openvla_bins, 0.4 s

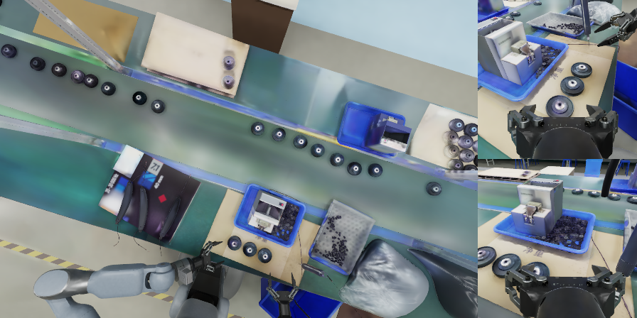R 207 557 959, 2 -79 62, 100 4 1, 103. L -78 457 960, 76 -4 65, 9 100 -4, 93. Camera 1082, 0 -5 -100

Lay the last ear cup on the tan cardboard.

done
